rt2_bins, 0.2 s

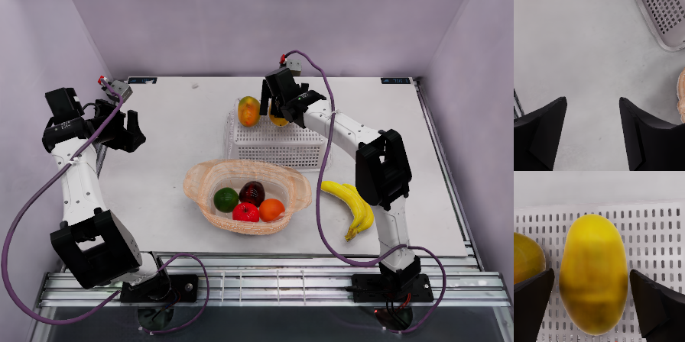R 505 -25 152, 80 5 -60, -2 -99 -11, 80. L 340 369 239, 73 -34 -59, -42 -91 1, 59. Camera -204 30 933, 52 2 -85, 0 -100 -2

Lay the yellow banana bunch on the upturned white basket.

0 126 125 147 127 129 129 8 128 128 128 128 128 128 76
